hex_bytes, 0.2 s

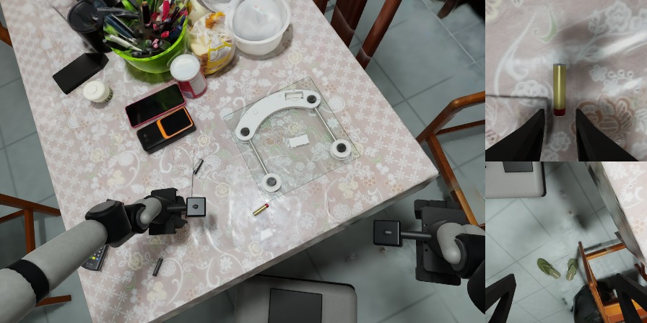R 265 658 43, 2 100 1, 13 -2 99, 89. L -235 790 119, 26 96 1, 3 1 -100, 26. Camera 809, -10 95 31, 99 11 0

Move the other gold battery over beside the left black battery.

80080080080080080002C86980876B7FB7EB800A4C
